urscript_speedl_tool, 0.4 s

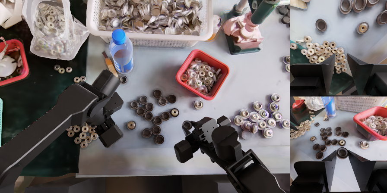R 141 678 98, -45 67 60, 86 14 49, 27. L -138 686 119, 0 100 0, 61 1 -79, 29. Camera 741, 0 96 28, 100 0 0

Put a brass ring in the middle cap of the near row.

speedl(in_tool([-0.016, 0.020, 0.006, -0.08, -0.06, -0.24]), a=5) # right
rq_move(195) # right
speedl(in_tool([0.001, 0.001, 0.001, 0.00, 0.01, -0.01]), a=5) # left
rq_move(165) # left
